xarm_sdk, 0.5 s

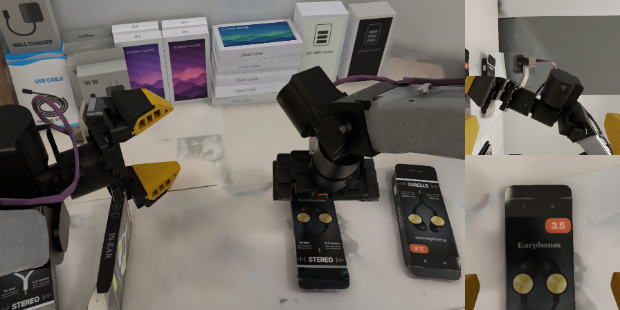R 329 -169 83, 38 -14 -91, -28 -96 3, 93. L 350 51 225, 27 -96 0, 3 0 100, 93. Camera -77 76 620, 68 -18 -71, -25 -97 0
right.set_servo_cartesian([329.4, -169.1, 83.5, 178.1, -23.8, -15.3])
right.set_gripper_position(850)
left.set_servo_cartesian([349.5, 51.2, 224.6, 90.3, 1.4, 15.5])
left.set_gripper_position(850)

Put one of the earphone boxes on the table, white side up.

right.set_servo_cartesian([327.4, -165.5, 48.5, 178.2, -23.6, -15.2])
